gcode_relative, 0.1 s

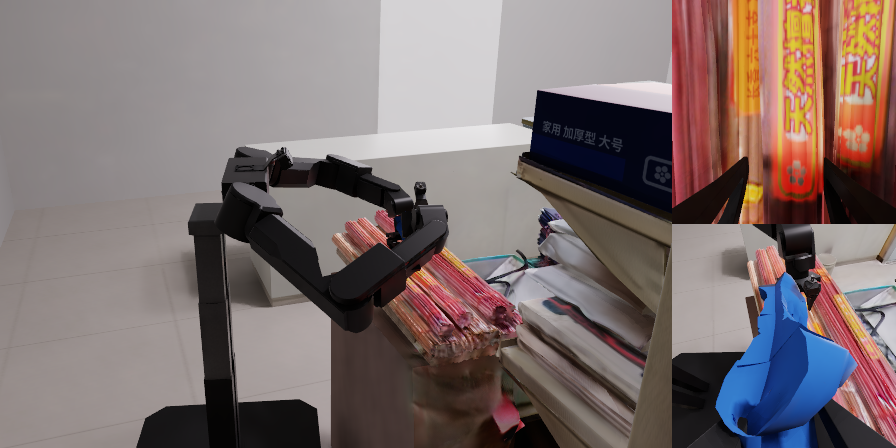R 543 -143 -52, 0 85 -52, 100 0 -1, 31. L 586 130 -251, 11 -33 -94, -97 -25 -2, 56. Base. Camera 204 -1620 516, 8 94 -34, 100 -9 0

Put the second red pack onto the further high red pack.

T1 G91 G1 X0.0 Y0.0 Z0.0 A0.0 B0.0 C0.0 S0.0
T2 G91 G1 X-0.1 Y0.0 Z-1.5 A0.0 B0.2 C0.0 S55.7
